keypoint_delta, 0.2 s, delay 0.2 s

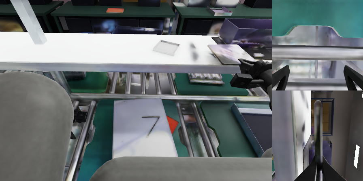R 387 271 418, -24 1 97, -1 -100 1, 3. L -286 605 324, 29 96 -1, -1 0 -100, 85. Base. Camera 666, 1 71 70, 100 -1 0

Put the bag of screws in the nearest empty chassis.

R560486451567512505569521508 L500500500499499495500500504 B500500500
